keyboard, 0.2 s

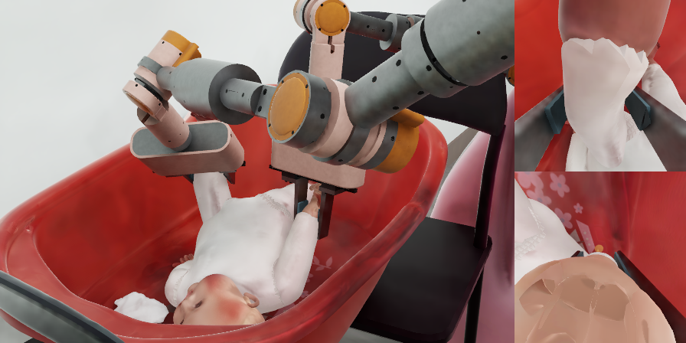R 77 467 888, -6 99 -11, 76 -3 -64, 31. L -71 455 1031, 24 67 70, 97 -16 -18, 52. Camera 621, 0 40 92, 100 0 0

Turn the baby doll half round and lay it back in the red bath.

R> d1 r5 x31 L> r4 s1 j1 x41
